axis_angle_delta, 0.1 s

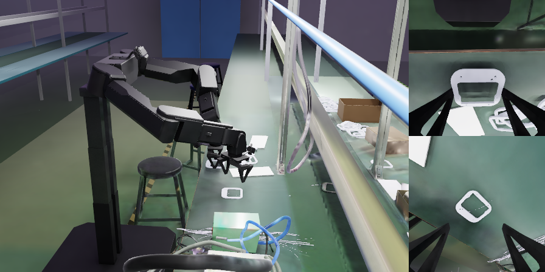R 525 -243 85, 0 0 -100, 71 -70 0, 98. L 428 14 28, 0 3 -100, 0 100 3, 87. Camera 560 -1766 809, -10 93 -34, 99 10 0

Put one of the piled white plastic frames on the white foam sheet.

right position: -0.1 0.1 -0.2; rotation: 0.50 0.84 -0.21 0.6; gripper: 10.0
left position: 0.2 0.1 0.0; rotation: -0.19 -0.24 0.95 0.8; gripper: 8.1
